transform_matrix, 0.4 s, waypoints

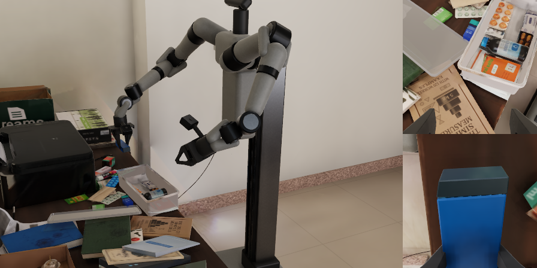R 474 -215 73, -4 10 -99, 100 9 -3, 29. L 387 399 249, 46 -67 -58, -82 -57 1, 49. Base. Camera 787 1720 832, -31 -89 -34, -94 33 0
right matrix: -0.086 0.996 -0.040 0.474 0.991 0.090 0.102 -0.215 0.105 -0.031 -0.994 0.073; gripper: 0.029
left matrix: 0.334 -0.822 0.461 0.387 -0.470 -0.569 -0.675 0.399 0.817 0.009 -0.576 0.249; gripper: 0.049
base: 0.000 0.000 0.000

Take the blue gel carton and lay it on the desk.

right matrix: -0.114 0.994 0.004 0.485 0.994 0.114 -0.001 -0.229 -0.001 0.004 -1.000 0.048; gripper: 0.023
left matrix: 0.335 -0.827 0.452 0.388 -0.467 -0.562 -0.682 0.401 0.818 0.017 -0.574 0.249; gripper: 0.050
